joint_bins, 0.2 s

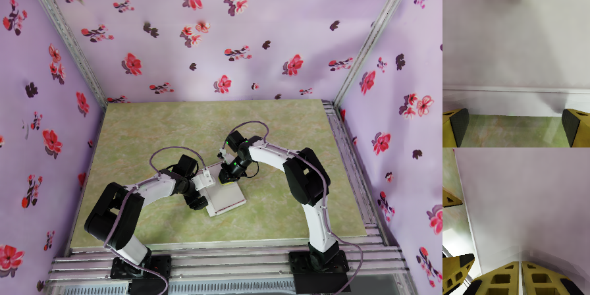R joints 34 123 88 -46 -34 15, 302 18 41, -22 53 -82, 32 -75 -58, 0. L joints -29 92 45 -22 16 35, 262 108 30, 16 -40 -90, -92 -40 1, 79. Camera -150 43 986, 55 -2 -84, -3 -100 1

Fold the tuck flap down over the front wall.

128 128 128 128 128 128 0 128 129 128 129 128 128 220
